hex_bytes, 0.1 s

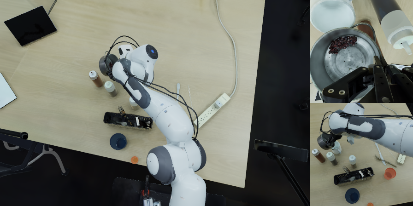R -239 1105 455, -66 75 3, -29 -22 -93, 5. Camera 1284, 0 97 26, 100 0 0

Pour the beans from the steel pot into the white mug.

7F77FD80F80A7F9806FFA
